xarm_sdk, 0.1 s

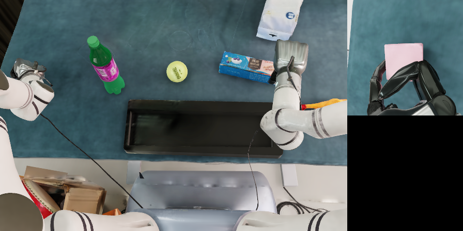R 491 -228 96, 34 32 -88, 93 -26 26, 89, tips -22 73 136, -30 150 143, -31 76 88, -43 83 71, -60 84 59. L 455 533 52, -25 21 -94, 96 21 -21, 70, tips 29 81 129, 47 140 142, 41 79 87, 54 83 72, 65 80 56. Camera -18 -7 835, 43 9 -90, 2 -100 -9
right.set_servo_cartesian([491.2, -228.1, 96.2, 163.4, -22.9, 80.9])
right.set_gripper_position(719)
right.move_thumb(-21.5, 73.2, 136.5)
right.move_index(-29.8, 149.7, 142.6)
right.move_middle(-31.2, 75.9, 88.1)
right.move_ring(-43.4, 82.5, 70.6)
right.move_little(-59.6, 83.5, 58.6)
left.set_servo_cartesian([455.2, 532.9, 52.4, -167.6, -14.7, 99.3])
left.set_gripper_position(569)
left.move_thumb(28.7, 81.2, 129.0)
left.move_index(47.5, 140.4, 141.5)
left.move_middle(40.9, 79.1, 86.7)
left.move_ring(53.6, 82.6, 71.8)
left.move_little(65.2, 79.5, 55.9)

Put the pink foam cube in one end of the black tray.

right.set_servo_cartesian([497.5, -219.1, 92.3, 162.4, -23.0, 80.4])
right.set_gripper_position(716)
right.move_thumb(-21.5, 73.4, 136.3)
right.move_index(-29.9, 149.4, 142.7)
left.set_gripper_position(195)
